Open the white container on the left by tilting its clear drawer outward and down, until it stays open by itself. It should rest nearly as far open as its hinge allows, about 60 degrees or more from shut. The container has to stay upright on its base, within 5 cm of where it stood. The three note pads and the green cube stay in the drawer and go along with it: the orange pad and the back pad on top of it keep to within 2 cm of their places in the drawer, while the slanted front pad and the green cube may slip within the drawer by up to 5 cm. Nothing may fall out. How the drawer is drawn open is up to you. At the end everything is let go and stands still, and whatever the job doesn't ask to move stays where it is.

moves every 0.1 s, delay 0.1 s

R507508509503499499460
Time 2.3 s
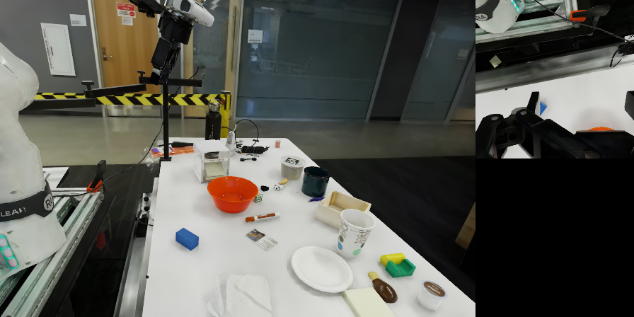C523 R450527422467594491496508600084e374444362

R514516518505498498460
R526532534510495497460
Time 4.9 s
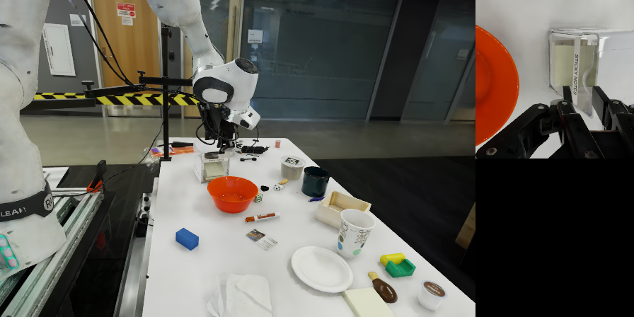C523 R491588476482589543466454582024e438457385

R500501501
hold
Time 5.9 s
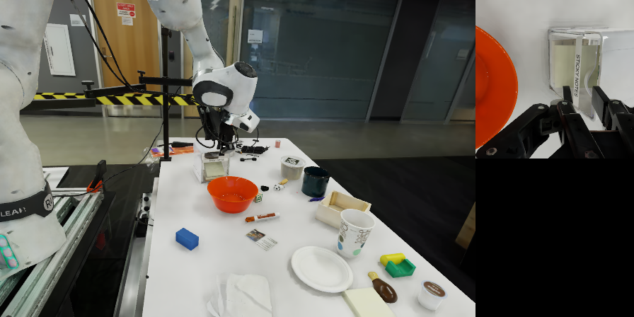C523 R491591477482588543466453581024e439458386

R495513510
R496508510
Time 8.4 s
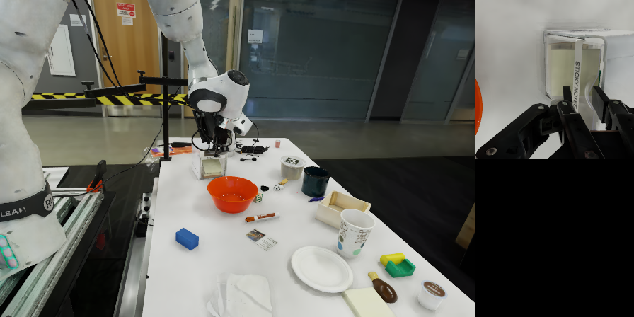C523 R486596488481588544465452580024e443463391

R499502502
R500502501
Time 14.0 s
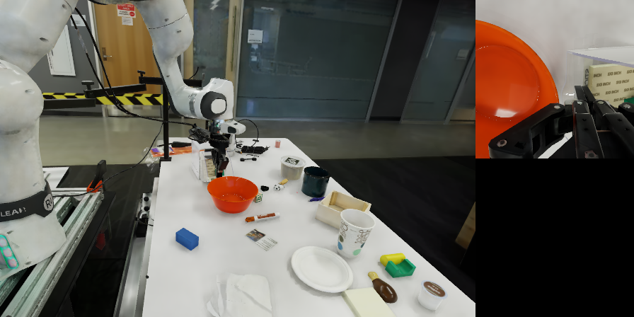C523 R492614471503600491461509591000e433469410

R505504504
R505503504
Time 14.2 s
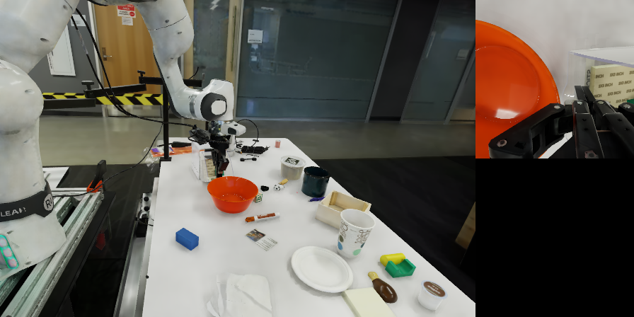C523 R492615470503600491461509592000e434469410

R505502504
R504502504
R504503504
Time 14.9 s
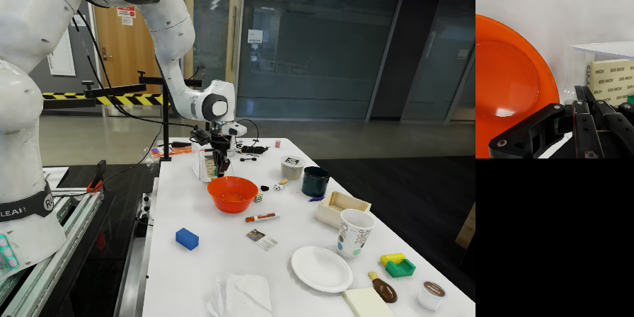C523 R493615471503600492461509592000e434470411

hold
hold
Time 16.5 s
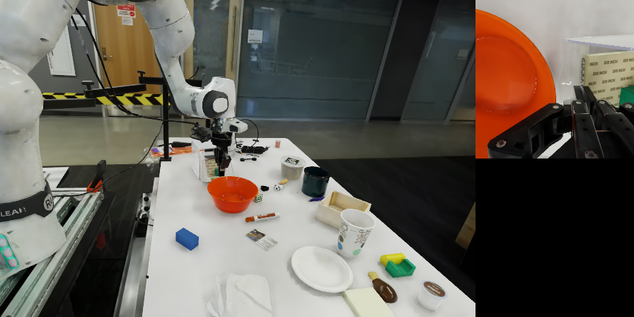C523 R494611473504600493462508592006e433468409

R493428498498499501540
R492437497498499501540
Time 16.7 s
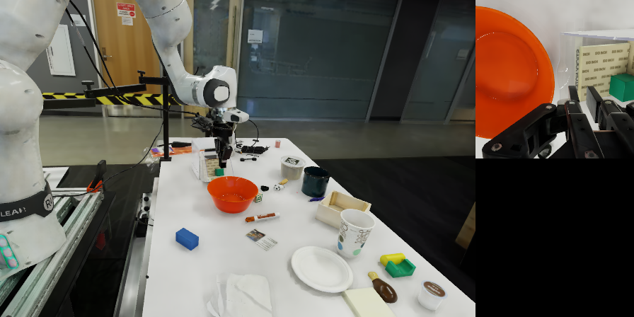C523 R494601474504600493462508592017e431464406

R492447496498499501540
R493464495498499501540
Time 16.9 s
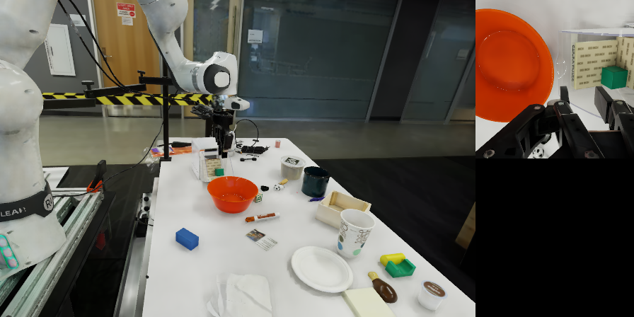C523 R494592475504600493462508592034e428460403

R494476495498499501540
R495487495498499501537
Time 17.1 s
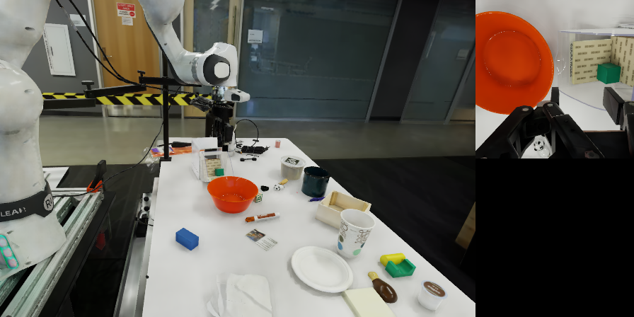C523 R493586475504600493462507592051e426458400

R496493495498499501529
R496495495498499501520
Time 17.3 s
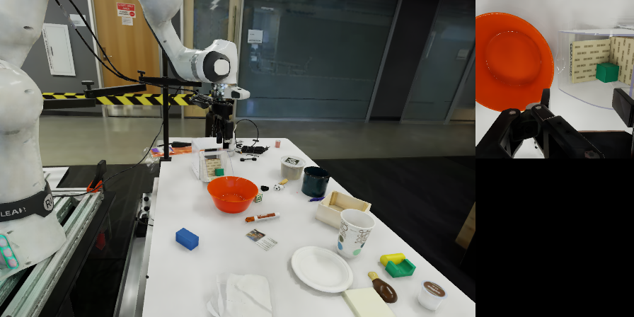C523 R493585475504600493462508592068e426457400

R497496495498499500511
R497495496
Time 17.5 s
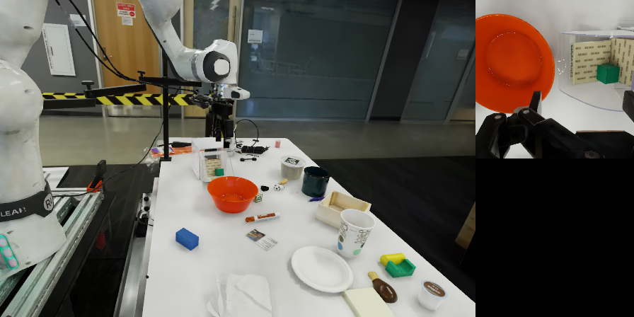C523 R493585474503600493462508592083e426457400

R498496498
R498497498
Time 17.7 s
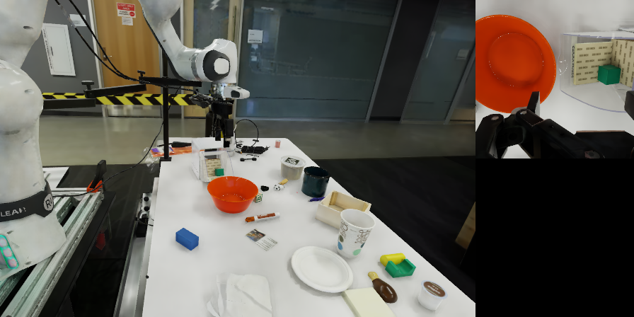C523 R492584474503600492461509592084e426457400

R499499498
hold
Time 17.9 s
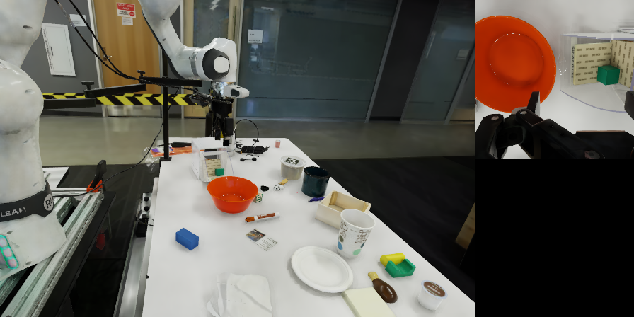C523 R492583474503600492461509592084e425457399

R500501498
R500501498
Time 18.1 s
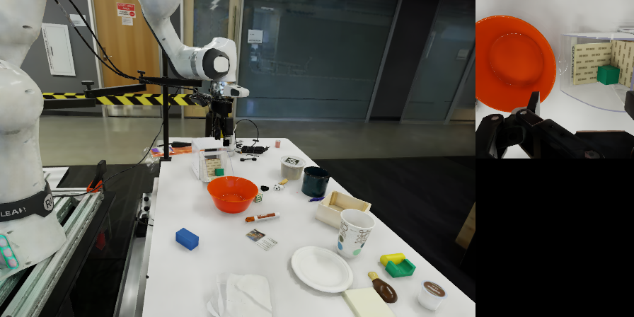C523 R492583474503600492461509592084e425457399

R500501498
hold
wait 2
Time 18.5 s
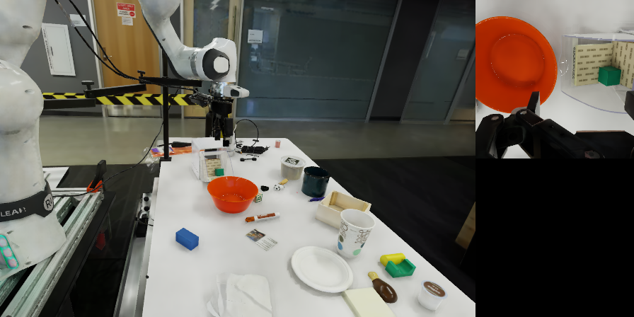C523 R492584474503600491461509592084e425457399

hold
hold
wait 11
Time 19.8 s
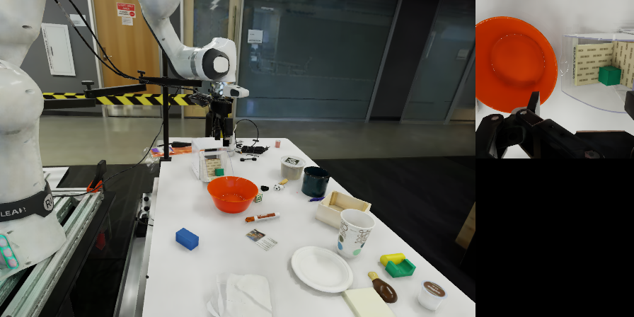C523 R492583473504600491461509592084e425457399

hold
hold
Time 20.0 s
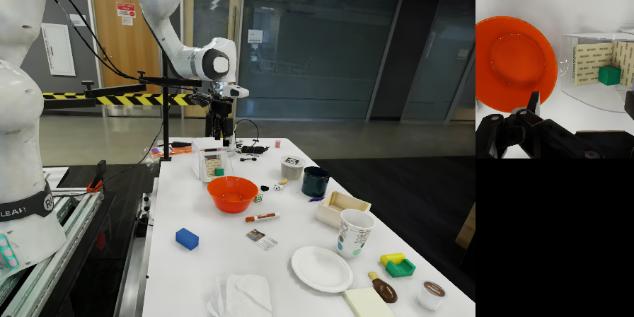C523 R492583474504600492461509592084e425457399

done
